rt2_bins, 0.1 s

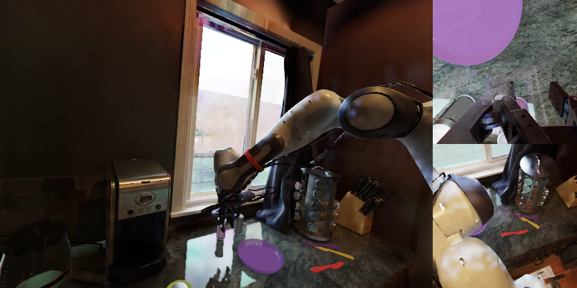R 608 151 102, -3 -15 -99, 6 99 -15, 45. Camera 41 577 528, 86 -51 -10, -50 -86 8

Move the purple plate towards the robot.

0 117 130 125 123 128 129 169
